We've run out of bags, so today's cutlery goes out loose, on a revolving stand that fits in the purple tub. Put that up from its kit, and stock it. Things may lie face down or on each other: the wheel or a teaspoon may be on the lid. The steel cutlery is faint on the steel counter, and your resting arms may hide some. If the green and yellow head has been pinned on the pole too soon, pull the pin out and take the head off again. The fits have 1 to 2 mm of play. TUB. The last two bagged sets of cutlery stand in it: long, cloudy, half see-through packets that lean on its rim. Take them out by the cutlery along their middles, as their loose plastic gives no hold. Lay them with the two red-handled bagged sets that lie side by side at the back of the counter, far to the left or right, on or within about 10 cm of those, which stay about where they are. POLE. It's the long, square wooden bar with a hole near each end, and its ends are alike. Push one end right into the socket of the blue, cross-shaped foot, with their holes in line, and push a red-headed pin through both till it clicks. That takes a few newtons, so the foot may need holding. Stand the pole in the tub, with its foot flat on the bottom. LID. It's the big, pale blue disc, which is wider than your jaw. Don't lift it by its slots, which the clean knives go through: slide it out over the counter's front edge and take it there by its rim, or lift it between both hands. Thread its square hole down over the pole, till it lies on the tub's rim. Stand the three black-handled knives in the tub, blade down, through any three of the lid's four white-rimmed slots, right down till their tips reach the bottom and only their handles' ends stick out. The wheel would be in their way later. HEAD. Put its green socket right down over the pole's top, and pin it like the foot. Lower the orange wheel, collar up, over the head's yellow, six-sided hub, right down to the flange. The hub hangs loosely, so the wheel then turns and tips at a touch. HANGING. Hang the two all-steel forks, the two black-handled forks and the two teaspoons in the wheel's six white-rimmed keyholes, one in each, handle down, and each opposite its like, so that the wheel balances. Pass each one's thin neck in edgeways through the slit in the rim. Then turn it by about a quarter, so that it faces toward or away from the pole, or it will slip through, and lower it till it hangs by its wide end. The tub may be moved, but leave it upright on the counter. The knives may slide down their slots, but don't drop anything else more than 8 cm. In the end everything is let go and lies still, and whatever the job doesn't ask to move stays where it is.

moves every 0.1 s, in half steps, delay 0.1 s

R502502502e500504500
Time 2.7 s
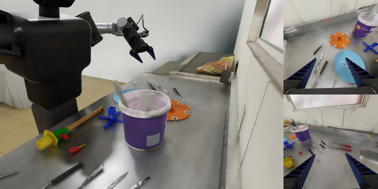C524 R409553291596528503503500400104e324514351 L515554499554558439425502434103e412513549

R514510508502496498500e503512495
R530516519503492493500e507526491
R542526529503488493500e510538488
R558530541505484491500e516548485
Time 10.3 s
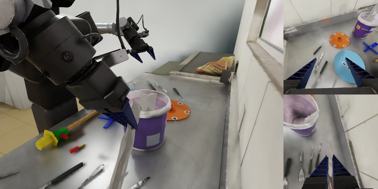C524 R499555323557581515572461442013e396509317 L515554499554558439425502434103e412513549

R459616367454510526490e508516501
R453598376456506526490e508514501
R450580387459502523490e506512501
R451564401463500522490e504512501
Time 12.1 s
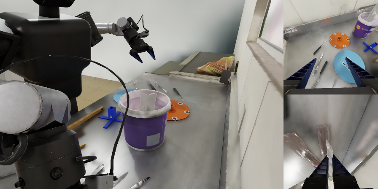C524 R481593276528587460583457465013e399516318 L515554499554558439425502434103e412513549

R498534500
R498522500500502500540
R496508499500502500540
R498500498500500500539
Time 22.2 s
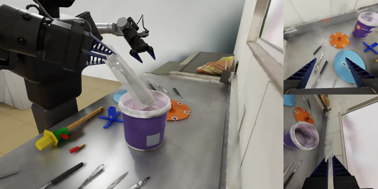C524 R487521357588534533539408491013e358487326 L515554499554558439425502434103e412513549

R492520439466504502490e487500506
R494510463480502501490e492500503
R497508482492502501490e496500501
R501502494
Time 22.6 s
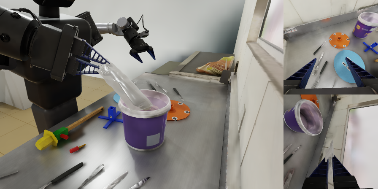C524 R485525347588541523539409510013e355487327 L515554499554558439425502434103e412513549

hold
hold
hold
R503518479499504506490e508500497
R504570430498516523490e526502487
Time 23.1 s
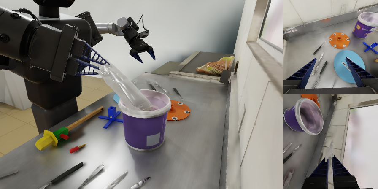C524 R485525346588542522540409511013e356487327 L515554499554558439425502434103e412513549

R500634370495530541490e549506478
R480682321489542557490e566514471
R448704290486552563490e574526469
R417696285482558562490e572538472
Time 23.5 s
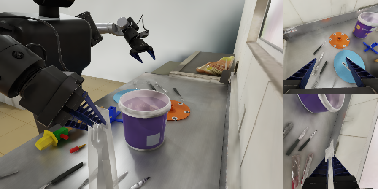C524 R483555317573569499569428502013e366489322 L515554499554558439425502434103e412513549

R396668307479556556490e565544477
R404620352479544542490e550540483
R432570410486528527490e529526491
R470530465496510511490e511510496
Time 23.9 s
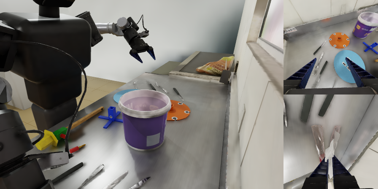C524 R464585281538587467587455482013e378496318 L515554499554558439425502434103e412513549

R494506491
hold
hold
hold
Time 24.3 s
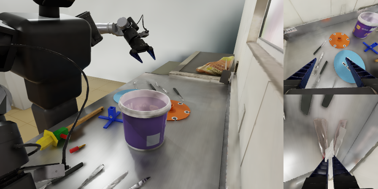C524 R462588279535587466588457480013e380498317 L515554499554558439425502434103e412513549

hold
R498512498
R498526498
R496536503
R496536503
R498536500
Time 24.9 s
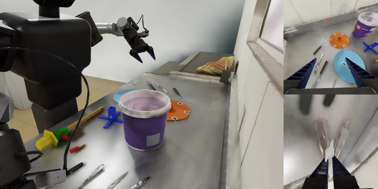C524 R462592278535587465588457481013e381499317 L515554499554558439425502434103e412513549

R498536500
R496522501500502502540
R496508501500502502540
R498502498500500500539
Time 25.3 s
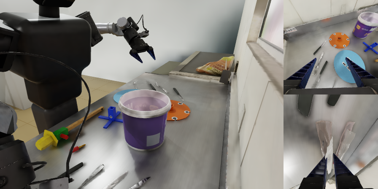C524 R462597278535587465588457480031e383502317 L515554499554558439425502434103e412513549

R498502500500500500519
R498502500500500500506
R496502501
hold
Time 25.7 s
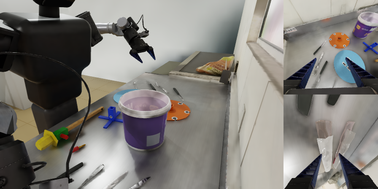C524 R462597278535587465588457480059e383501317 L515554499554558439425502434103e412513549

hold
R497458505
R493414507
R503388506
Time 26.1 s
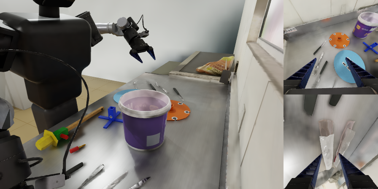C524 R460592279534588466589458480059e380499317 L515554499554558439425502434103e412513549

R502390510
R503434506
R506478501
hold
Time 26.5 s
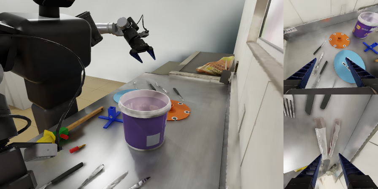C524 R460576280535587465588457480059e375493319 L515554499554558439425502434103e412513549

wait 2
R509508529508498497500e500500500
R530524604528494487500e496504501
R545534695555492477500e490506500
R543526767575492473500e486508500
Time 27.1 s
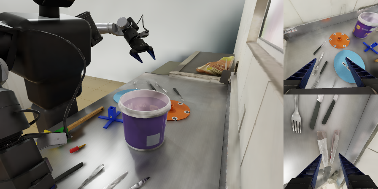C524 R465579296542589480585454475059e374494319 L515554499554558439425502434103e412513549

R524500800585494477500e484508501
R498470799586496483500e484506501
R477450759580502491500e484502503
R467448698565502499500e488500502
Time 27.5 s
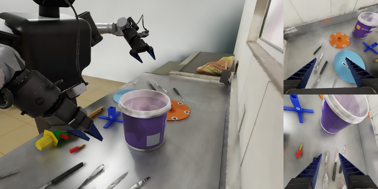C524 R468577356555576534579465449059e371495319 L515554499554558439425502434103e412513549

R475462616539502502500e492500501
R491484540514502500500e496500501
R497496507
hold
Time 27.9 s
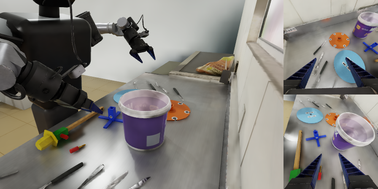C524 R464571378555566551578479442059e369495319 L515554499554558439425502434103e412513549

hold
hold
R464536516504494513500e505512495
R376606559518482546500e510542490
R304630600532472568500e510566486
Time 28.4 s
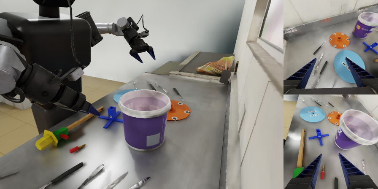C524 R457577381547569555582488445059e370497319 L515554499554558439425502434103e412513549

R329586590531476554500e503556491
R423530539516490522500e500524498
R485508505503500506500
hold
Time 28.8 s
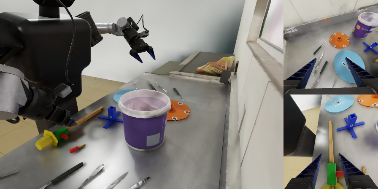C524 R431591395519568571588520457059e371505317 L515554499554558439425502434103e412513549

hold
hold
R503518508495500493481
R507534517492500487481
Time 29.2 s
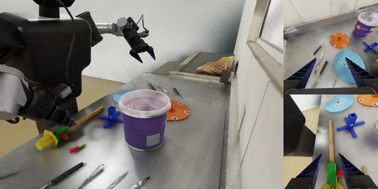C524 R432593394520569570588519456055e371506317 L515554499554558439425502434103e412513549

R500528526496498489489
R499524520498498490500
R499520516499500492500
R498518514497500494500
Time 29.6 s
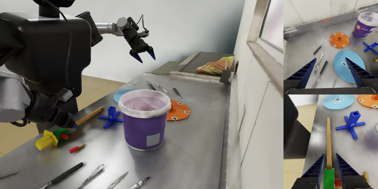C524 R433599397526570567589509456041e372510317 L515554499554558439425502434103e412513549

R496510511500498498460
R495502507502500500460
R498500500500500500475
R498500500500500502487
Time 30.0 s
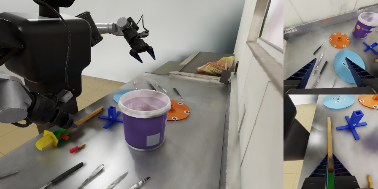C524 R433600399527570566590507456014e372512317 L515554499554558439425502434103e412513549

R498500500500500500487
R500500500500500500487
R505462481503500508490
R508424462507500515490
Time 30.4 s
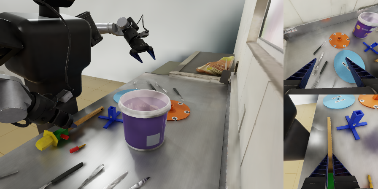C524 R432599399526570567590509456014e372511317 L515554499554558439425502434103e412513549

R530410448504502510490
R534412450503502506490
R534412448501500504490
R534412448501500504490
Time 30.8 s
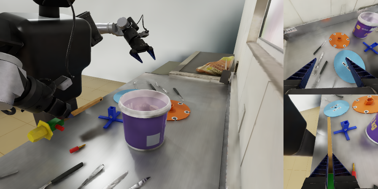C524 R435581390519568570588520456014e369499319 L515554499554558439425502434103e412513549

R525450467
R512486488
hold
hold
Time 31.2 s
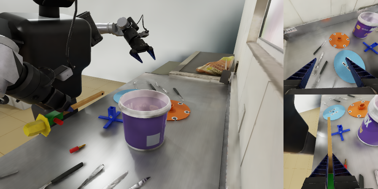C524 R439572384519569570587521456014e369495320 L515554499554558439425502434103e412513549

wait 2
L503508495502500502500e507496503
L511530482509504503500e524484508
L515558459517510503500e547470512
L510576439519514503500e563462514
L497580421516520501500e573458510
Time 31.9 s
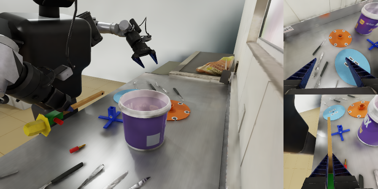C524 R439572384519569570588521456014e369495320 L518563493552564443422507438103e419509550

L479576412514524502500e576460505
L465564411508526501500e571468500
L461548423502522502500e559476498
L470530454500514502500e536484498
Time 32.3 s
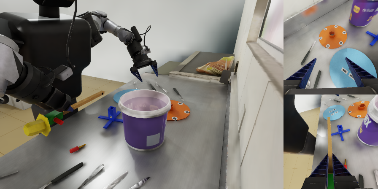C524 R439572384519569570588521456014e369495320 L516575478544568441414513451103e433502552

L484510480500506500500e512494498
L495504497
hold
hold
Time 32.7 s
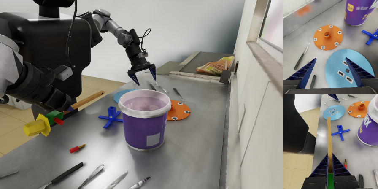C524 R439572384519569570588521456014e369495320 L512579472540569439411512456103e438500551

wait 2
L504500497e506498499
L513502492501504496500e522492496
L524508484503508491500e543484493
L528512471500510490500e565478487
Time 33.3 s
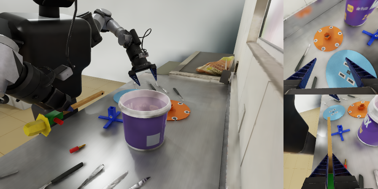C524 R439572384519569570588521456014e369495320 L514579470540568439411515458103e442499551

L525516453498516490500e581476478
L513518433496524490500e594478470
L496520414490530491500e602484458
L469524400485536496500e605492448
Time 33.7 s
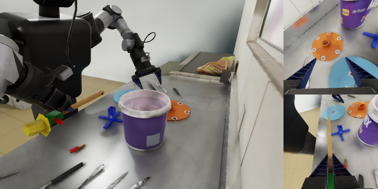C524 R439572384519569570588521456014e369495320 L518582457536562431407522471103e459495545

L435526393482542503500e601502440
L407522396479546510500e595512435
L384520404476548516500e588520430
L373514422477546520500e575526430
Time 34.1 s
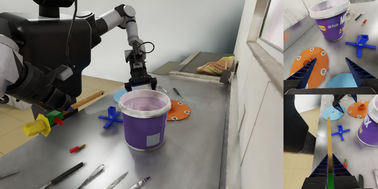C524 R439572384519569570588521456014e369495320 L502585434509550414401516499103e480495533

L373508442482542523500e560530437
L384504463486536523500e546528448
L411500479489528518500e531524458
L448502493494516513500e518516475
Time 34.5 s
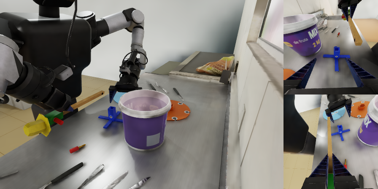C524 R439572384519569570588521456014e369495320 L476586422475537410404503528103e492500521

L484502499499506504500e507506491
hold
hold
hold
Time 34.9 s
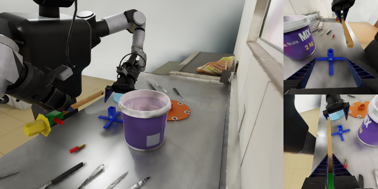C524 R439572384519569570588521456014e369495320 L471586422470534411405500532103e494502518

hold
L499508492500500500460
L495516483500500500460
L492520479500500500461
L494514487500500500480
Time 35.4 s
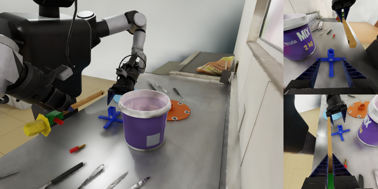C524 R439572384519569570588521456014e369495320 L471588419470534411405500532064e495504516

L494514487500500502492
L495518481
L495514485
L494512489
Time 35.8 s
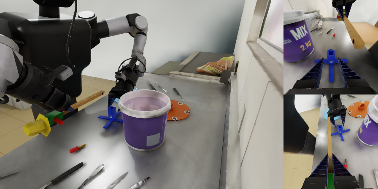C524 R439572384519569570588521456014e369495320 L470591416470534411405499532050e497508513

L494514487
L494514487
L496514487
L497508492500500500460
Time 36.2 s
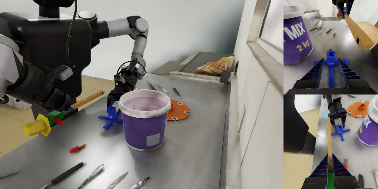C524 R439572384519569570588521456014e369495320 L469594413470534411405499532050e498511511

L498502498500500500460
L500502500500498500464
L500500500500498500475
L498500500500500500475
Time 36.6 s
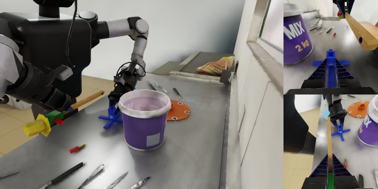C524 R439572384519569570588521456014e369495320 L469594413470534411405500532026e498511511

L498502500500500500475
L498456500
L498410500
L499428492
L497476494
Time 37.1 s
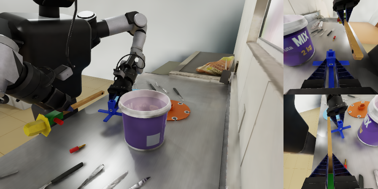C524 R439572384519569570588521456014e369495320 L469585413470535411405499531026e496505515

hold
L500496498
L500496498
L499496496
L500496498
L500496498
